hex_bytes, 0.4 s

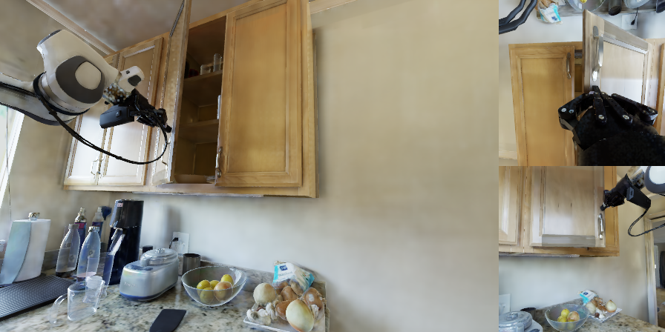R -303 -243 676, 45 28 85, -89 0 47, 0. Camera 446, -1 -17 98, 100 -4 0

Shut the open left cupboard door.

76D70FA277BF7FE7EDFFF
